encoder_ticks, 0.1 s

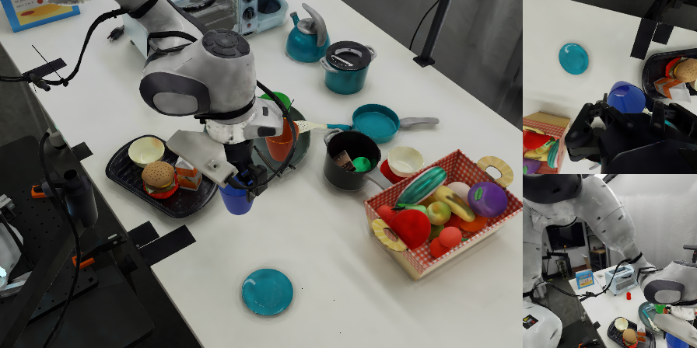R joints 33 16 -53 -140 23 149 -50, 448 -190 125, 0 -2 -100, -20 98 -2, 77. Camera 102 -756 982, 37 51 -78, 81 -58 0
2420,2226,1444,458,2309,3741,1474,77

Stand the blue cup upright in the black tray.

2497,2086,1373,382,2121,3745,1470,57
